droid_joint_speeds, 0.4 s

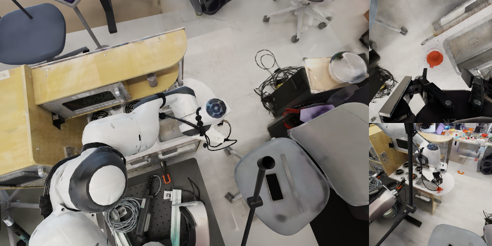R joints 13 61 -52 -109 79 137 -57, 499 -378 155, 14 -5 -99, 45 89 2, 72. Camera 254 -196 1070, 28 -8 -96, -27 -96 0

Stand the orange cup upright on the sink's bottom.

[-0.04, 0.11, 0.01, 0.10, -0.01, -0.02, 0.08, 0.18]
